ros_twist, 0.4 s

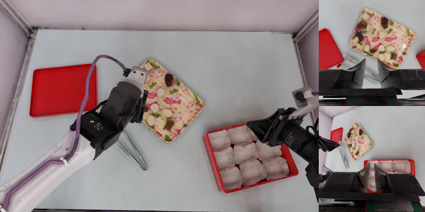R 317 -266 174, 73 43 -53, 21 -88 -42, 14. L 382 83 120, 68 -19 -71, -28 -96 0, 35. Camera 161 0 750, 33 1 -94, 2 -100 0

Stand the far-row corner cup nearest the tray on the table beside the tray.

right_twist: {linear: {x: -0.070, y: -0.017, z: -0.069}, angular: {x: 0.00, y: 0.21, z: -0.07}}
right_gripper: {position: 0.013}
left_twist: {linear: {x: 0.084, y: -0.112, z: -0.046}, angular: {x: 0.01, y: 0.07, z: 0.30}}
left_gripper: {position: 0.035}
